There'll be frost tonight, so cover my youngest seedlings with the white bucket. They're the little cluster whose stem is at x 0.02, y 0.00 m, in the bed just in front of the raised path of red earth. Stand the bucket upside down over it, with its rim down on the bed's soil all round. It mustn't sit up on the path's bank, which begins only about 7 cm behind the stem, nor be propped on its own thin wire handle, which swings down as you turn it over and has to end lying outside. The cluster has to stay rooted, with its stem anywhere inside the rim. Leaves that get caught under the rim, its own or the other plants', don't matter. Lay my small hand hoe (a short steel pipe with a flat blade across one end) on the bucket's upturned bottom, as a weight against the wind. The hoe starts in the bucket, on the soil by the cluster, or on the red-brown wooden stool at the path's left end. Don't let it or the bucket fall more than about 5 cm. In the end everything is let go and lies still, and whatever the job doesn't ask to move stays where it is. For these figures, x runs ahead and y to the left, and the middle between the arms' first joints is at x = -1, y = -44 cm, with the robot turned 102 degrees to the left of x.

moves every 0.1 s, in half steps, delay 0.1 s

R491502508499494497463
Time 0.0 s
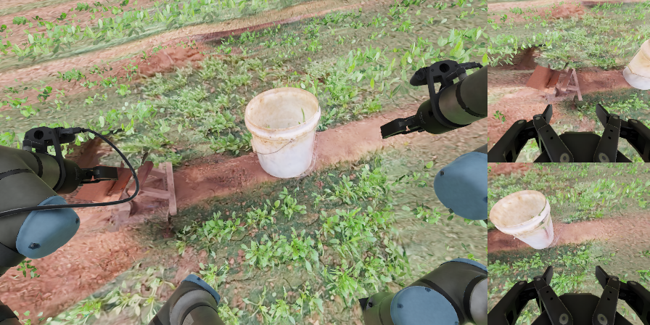C554 R589624358493588547599500514087 L396621334493586550599501513087

R480504519496488495463
R456508542492472491464
R440512558487460486479
R419518578484444479494
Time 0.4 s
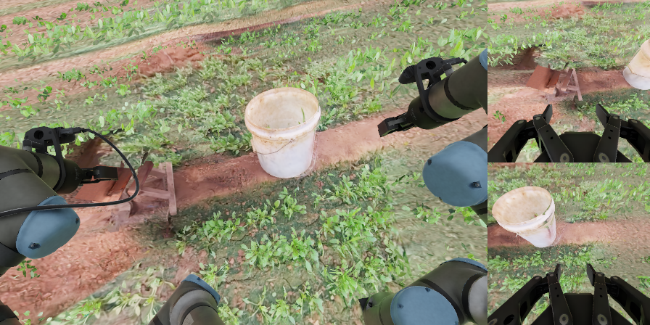C554 R584624362492590543597497525053 L396621334493586550599501513087

R408520590482438476500
R399520597480434475500
R398522596480434475500
R398522596480432475500
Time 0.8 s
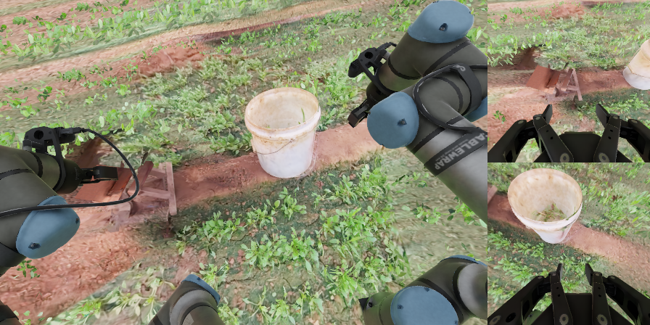C554 R568628378491595530579489560050 L396621334493586550599501513087

R398522599480432475500
R398522599480432475500
R401522598480434475500
R399522597480432475500
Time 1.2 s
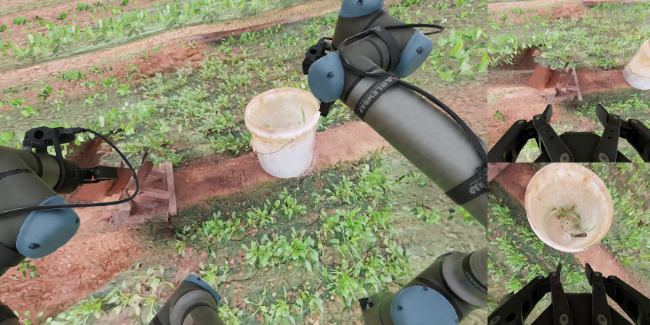C554 R550631395497599515546488588050 L396621334493586550599501513087

R401522598480432475500
R411522588483440477500
R423518576484448479500
R445514552490464485500
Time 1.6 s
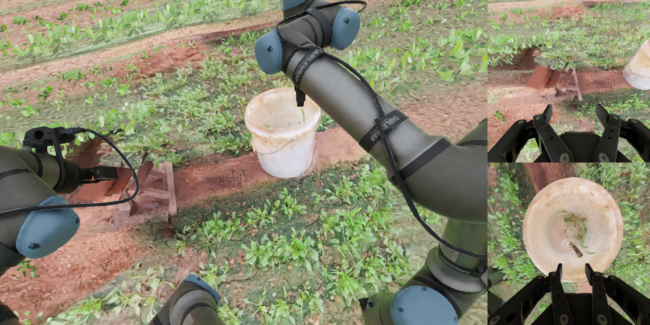C554 R533635412508600504506495600050 L396621334493586550599501513087

R461510537492474491500
R484506516496488495500
R492502509497494498500
hold
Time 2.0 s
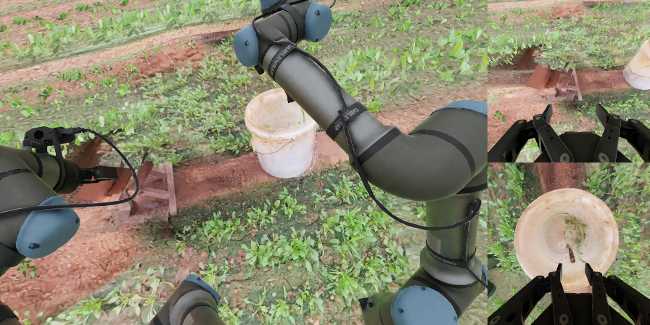C554 R526636418514599501491500600050 L396621334493586550599501513087

hold
hold
hold
R506516501499496493490
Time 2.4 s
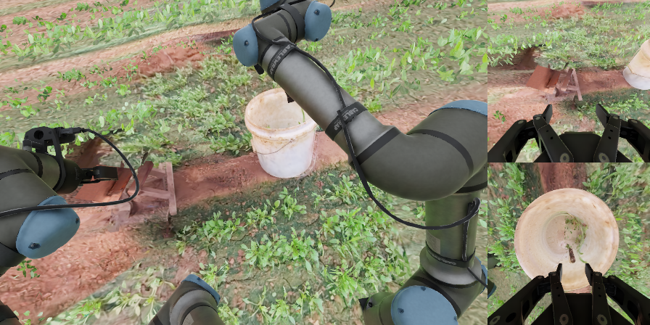C554 R526636418514599501491500600050 L396621334493586550599501513087

R510528503500492488490
R521560507499482474490
R528582511496474466500
R535600511498472460500
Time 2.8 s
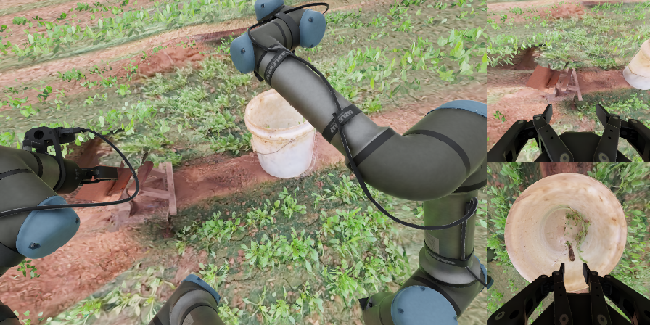C554 R529643419523597502484502599040 L396621334493586550599501513087

R536600509499474461500
R535594504505480466500
R531584502508484470500
R522562498506490481500
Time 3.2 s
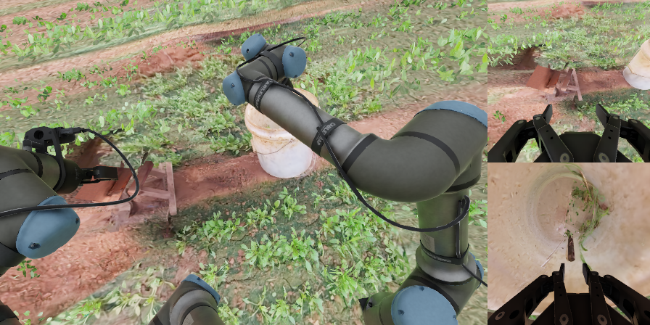C554 R535660421545589507471507595040 L396621334493586550599501513087

R514542499505494487500
R507518499503496495500
R503506499
hold
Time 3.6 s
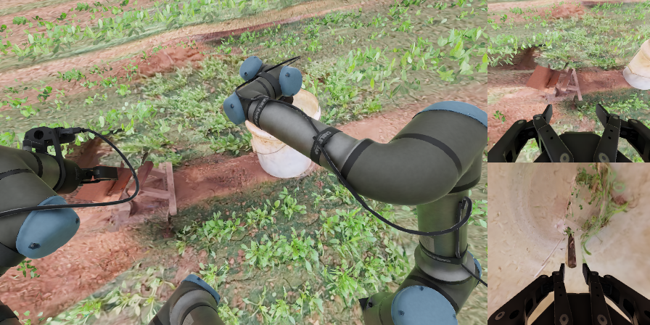C554 R538668420552585511467507594040 L396621334493586550599501513087

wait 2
R503508499
R505520498502500497500
R513546498502498492500
R517560498503496490500
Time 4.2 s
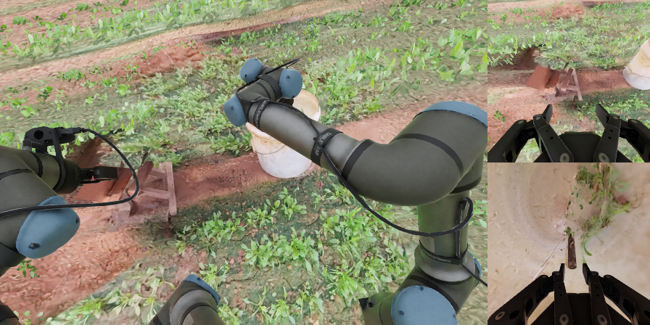C554 R539670420552584512467507594040 L396621334493586550599501513087

R519566499502496492500
R517558498501498494500
R514540499
R512530500
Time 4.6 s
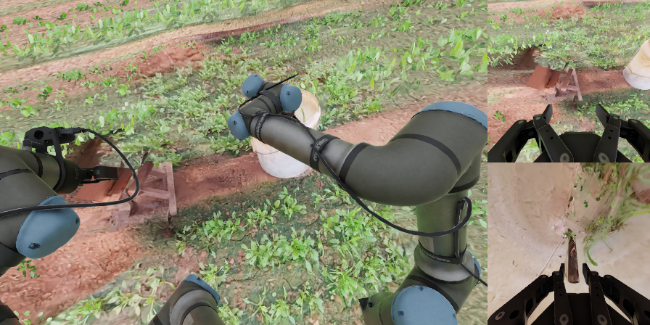C554 R541680420556582514466507594040 L396621334493586550599501513087

R506514501500500500460
R504508500500500500460
R503504499500500500460
R502502501500500500474
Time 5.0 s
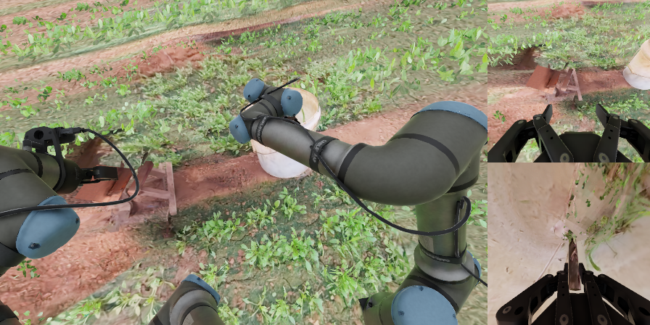C554 R542682420556581514466507594024 L396621334493586550599501513087

R502502501500500500476
R502502501500500500476
R502502501500500500476
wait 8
R500496500
R497488501501502503490
R491470500500502509490
R485452503501502514490
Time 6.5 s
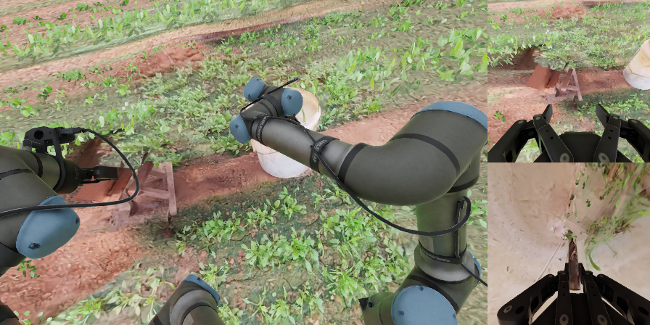C554 R542682420556582514466507594023 L396621334493586550599501513087

R477426503502502524490
R472412505503504531490
R469392506502506545490
R468384507502506549490
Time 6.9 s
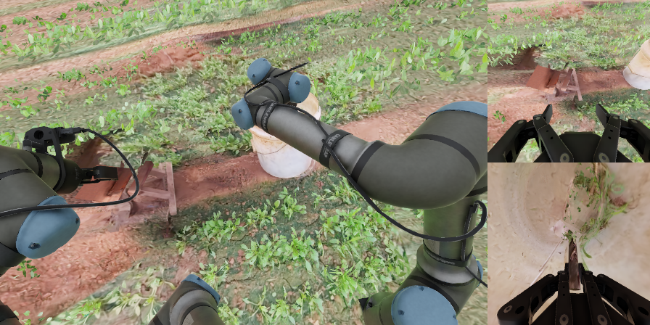C554 R538669421542589514467501594023 L396621334493586550599501513087

R474370510503508559490
R474364513503508564490
R493364521504510571490
R507368525503508573490
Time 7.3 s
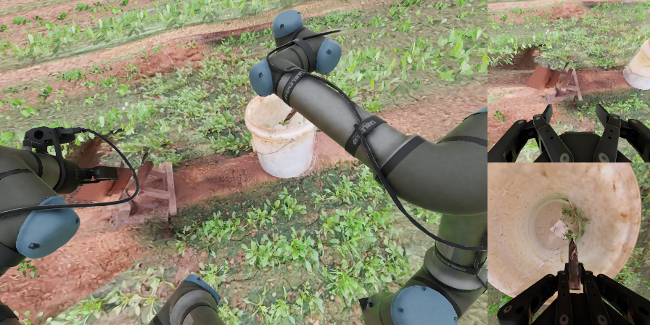C554 R533647422508599514474489596023 L396621334493586550599501513087

R545386534503510575490
R567402540504508574490
R603434549505510569490
R617454550502508565490
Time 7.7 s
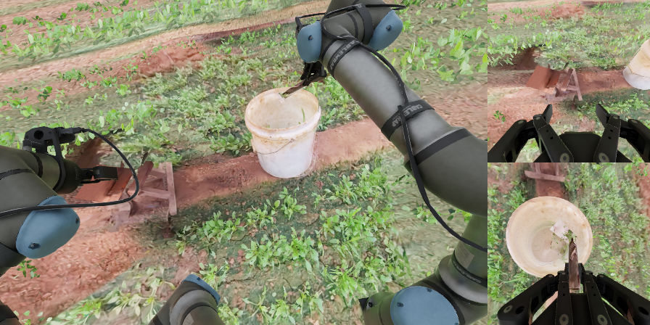C554 R542628429464592516487478597023 L396621334493586550599501513087

R632482551503508557490
R630500550502506549490
R628524545502504538490
R627540540500504532490
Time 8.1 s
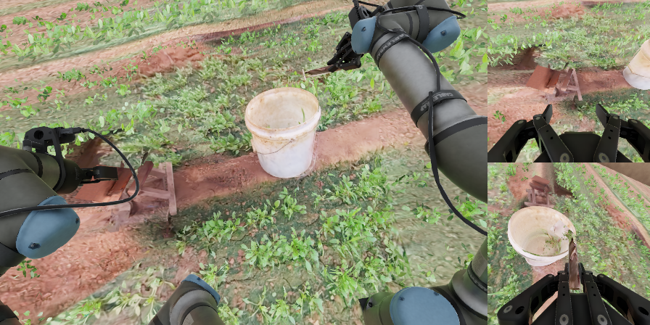C554 R564624437436574520500474597023 L396621334493586550599501513087

R607564522501502523490
R591582505501504519490
R563612483501500510490
R550626468
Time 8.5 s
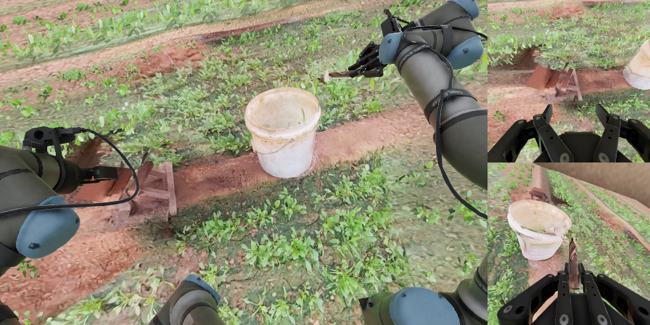C554 R583636441426564521505474597023 L396621334493586550599501513087

R535636462
R533632461
R521624471
R514626476
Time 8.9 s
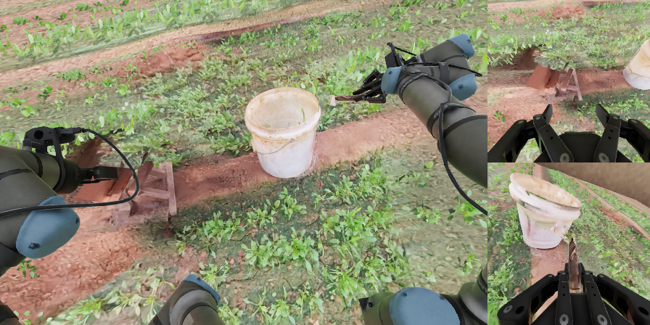C554 R590660434426563521505474596023 L396621334493586550599501513087

R502618488
R498614495
R494600499
R492590498
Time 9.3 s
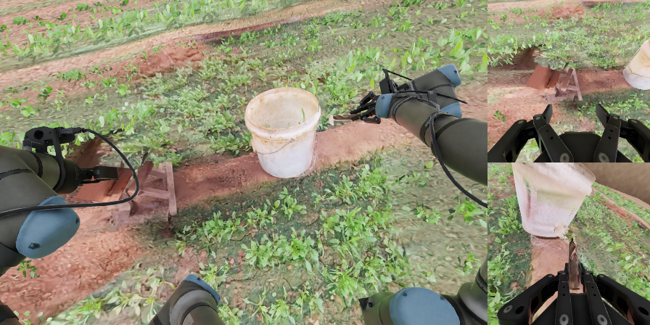C554 R591681432426563521505474596023 L396621334493586550599501513087

R492564498
R494546499
R497520501
R497510501
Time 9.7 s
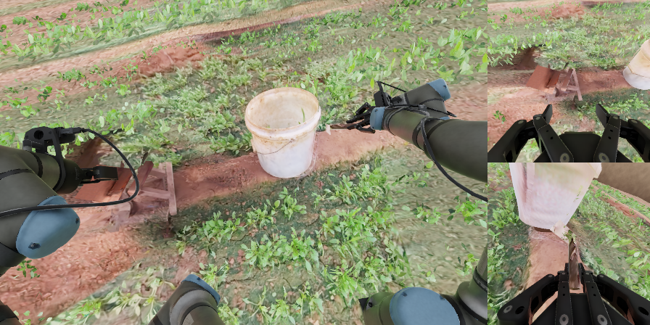C554 R590692432426563521505474596023 L396621334493586550599501513087

hold
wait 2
R498514499
R499528497
R499548497
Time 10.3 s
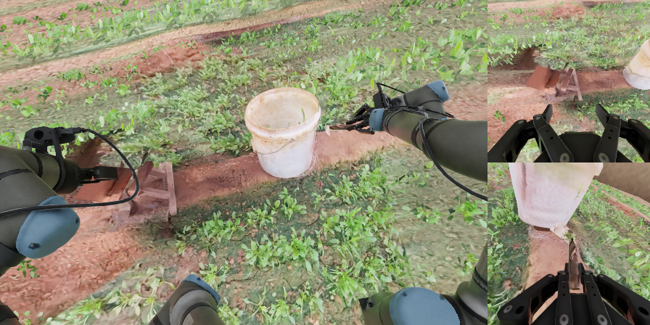C554 R590694432426563521505474596023 L396621334493586550599501513087

R501554498
R501544498
R501530498
R501512498500502500531
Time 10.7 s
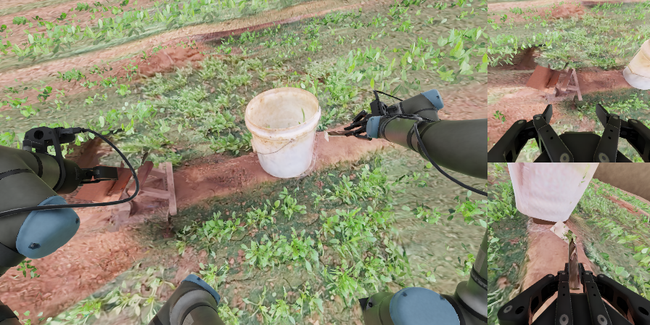C554 R590702431426563521505474596023 L396621334493586550599501513087

R501506498500502500531
R501500498500500500531
R500500500500500500524
R500498500500500500512
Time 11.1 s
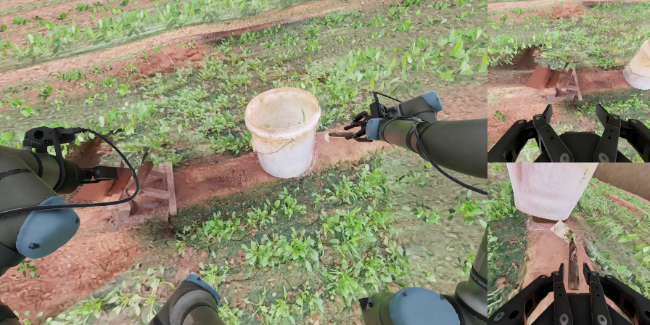C554 R590703431426563522506474596048 L396621334493586550599501513087

hold
hold
hold
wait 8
R500490500 L513502505500502500465
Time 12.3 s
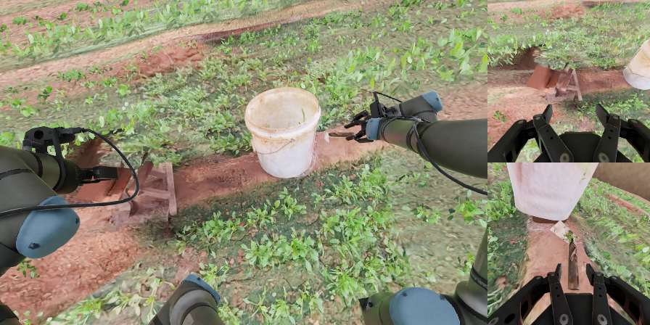C554 R590703431426563522506474596054 L396621334493586550599501513087

R500480500 L527502513498502499465
R502452497 L561506530496506500465
R503432495498502499500 L587510542494510499480
R506412473492512498533 L618512555494514499500
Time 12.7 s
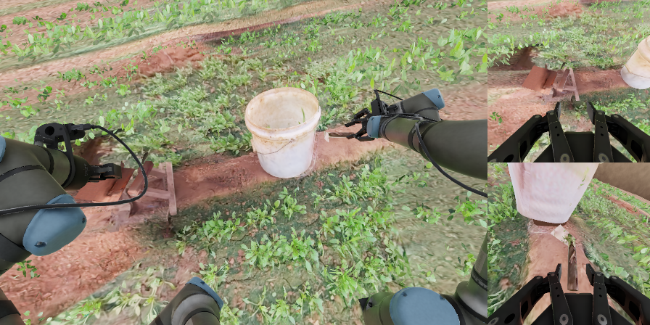C554 R590698431426563521506474596054 L403622337494587549599501511054

R509406455486522497533 L630514562492514498500
R515408421475536495533 L639514567492514498500
R520412403470544492521 L639514567492516498500
R524418385465552492509 L637512566492516498500
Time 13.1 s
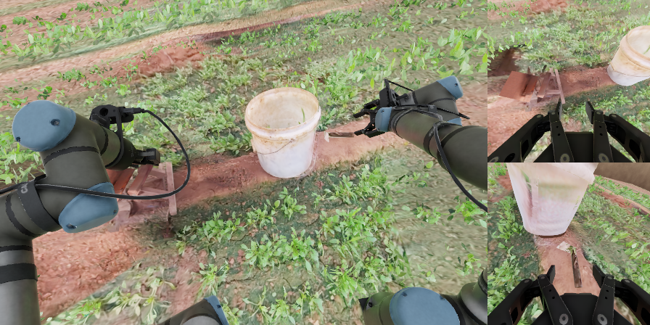C554 R592682421431567526520484597083 L426624348500589545600500502052

R524418380465552492500 L639514567492516498500
R523420378463554493500 L639514567492514498500
R523418378464554491500 L640514565492514498500
R523418378464554491500 L638512564492514498500
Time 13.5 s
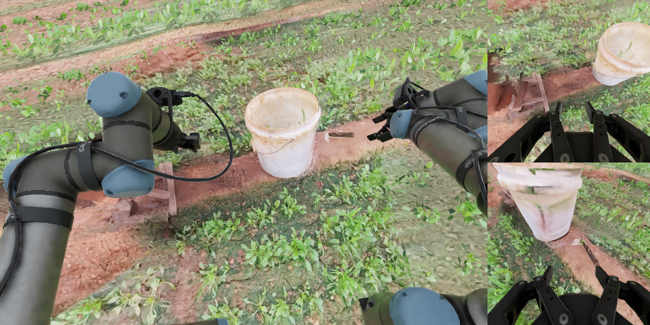C554 R596667400444577530551503586087 L451627360505592540600498492052

R523420378464554491500 L640514565491516500500
R523420378463554493500 L639516567492516498500
R523420378464554491500 L639516567491516500500
R524418376464554491500 L637516566492514498500
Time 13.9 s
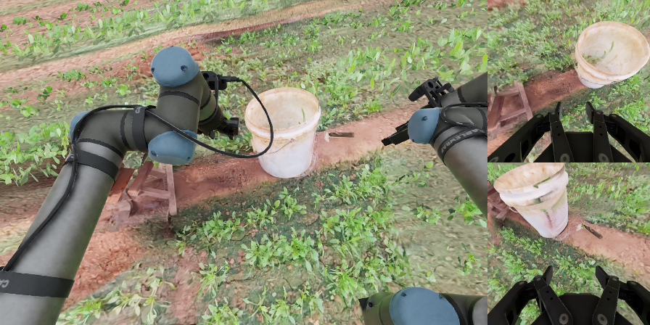C554 R601653377458587528577517562087 L476629372509593534598496483052

R523416378464554491500 L640514565491514500500
R523416378464554491500 L640516565490514497500
R523416378464554491500 L642514566490516497500
R523418378464554491500 L640516565490516497500
